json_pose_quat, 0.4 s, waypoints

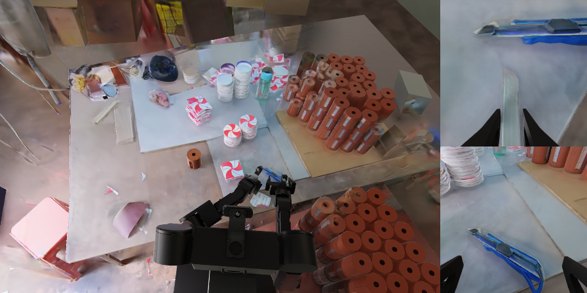R 438 -241 101, 93 -2 -37, -2 -100 0, 99. L 446 -126 27, 53 -37 -76, -55 -83 2, 21. Camera -179 50 1384, 53 2 -85, 6 -100 2
{"right": {"position": [0.438, -0.241, 0.101], "rotation": [0.007, 0.828, -0.009, 0.560], "gripper": 0.099}, "left": {"position": [0.446, -0.126, 0.027], "rotation": [0.109, 0.899, -0.269, 0.328], "gripper": 0.021}}

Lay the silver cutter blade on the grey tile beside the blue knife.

{"left": {"position": [0.447, -0.126, 0.030], "rotation": [0.111, 0.897, -0.272, 0.330], "gripper": 0.050}}
